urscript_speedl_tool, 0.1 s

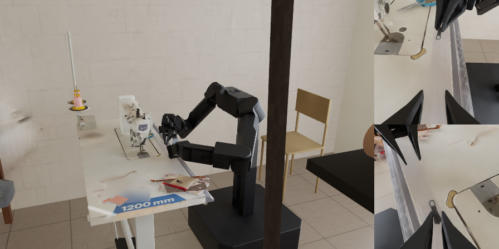R -121 746 1746, -8 57 -82, -100 0 9, 11. L -77 756 1611, -32 57 75, 92 0 39, 29. Base. Camera 805, 0 34 94, 100 0 0

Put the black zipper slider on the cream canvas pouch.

speedl(in_tool([0.066, -0.064, 0.082, 0.21, 0.06, -0.11]), a=5) # right
rq_move(255) # right
speedl(in_tool([0.000, 0.000, 0.000, 0.00, 0.00, 0.00]), a=5) # left
rq_move(178) # left
set_base([0.000, 0.000, 0.00])
